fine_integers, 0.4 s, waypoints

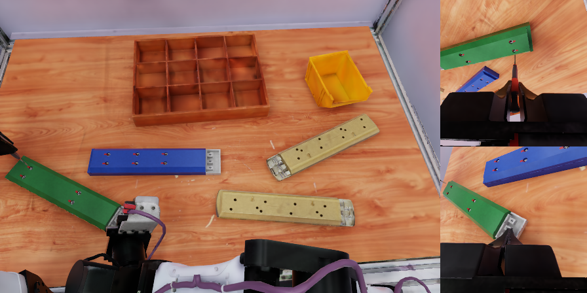R 172 192 27, 87 28 -39, 11 -91 -41, 0. L 300 418 125, 1 -3 -100, 67 74 -2, 13. Camera 7 -1 697, 46 -2 -89, -1 -100 2
17202,19250,2723,-23172,1716,-14169,0,30027,41815,12462,11228,29187,-340,1316

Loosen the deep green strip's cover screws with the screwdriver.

16639,18161,-10,-24100,956,-13907,0,29828,41901,13462,11132,29358,-294,0
